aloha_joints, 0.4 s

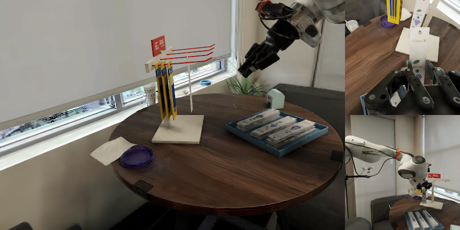R joints 0 -4 -11 -118 52 132 88, 642 -12 211, 53 51 -68, 75 -66 9, 32. Camera 302 626 386, 67 -63 -39, -71 -70 -9
[0.004, -0.078, -0.196, -2.062, 0.899, 2.300, 1.544, 0.37]

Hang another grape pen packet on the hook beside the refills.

[0.071, -0.132, -0.167, -2.187, 1.332, 2.511, 1.365, 0.00]
